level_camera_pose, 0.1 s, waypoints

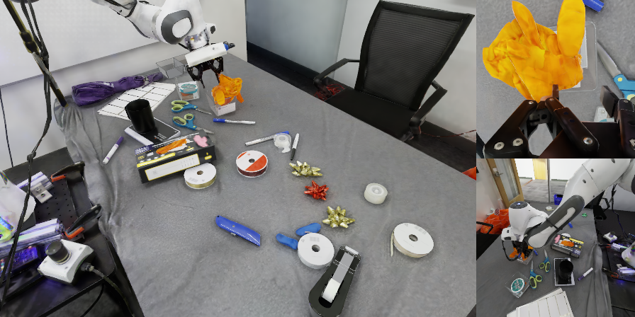R -138 507 1000, 14 98 15, -95 17 -25, 57. Camera 624, -4 68 74, 100 6 0
R465627500514598515405517475057

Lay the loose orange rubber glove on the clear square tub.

R465626499513598514405517475057
